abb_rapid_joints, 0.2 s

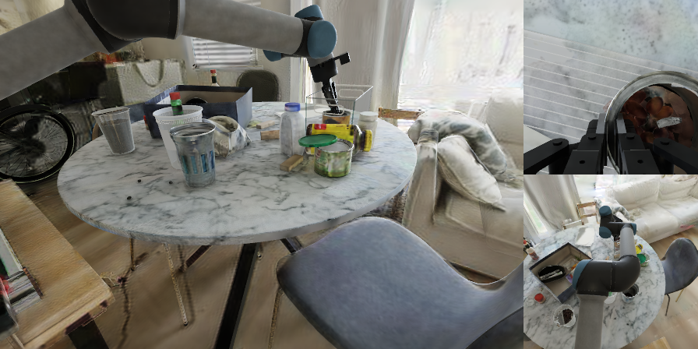R joints -204 -22 33 -116 -104 42, 886 -313 67, 13 -32 -94, -93 -38 0, 5. Camera 105 -648 273, 68 57 -46, 62 -78 -5
MoveAbsJ [-204.1,-21.8,33.1,-115.9,-103.8,42.0], vmax, fine, tool0;
g_MoveTo 5.0;

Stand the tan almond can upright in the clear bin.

MoveAbsJ [-204.0,-21.9,32.8,-115.5,-103.8,42.1], vmax, fine, tool0;
g_MoveTo 25.9;
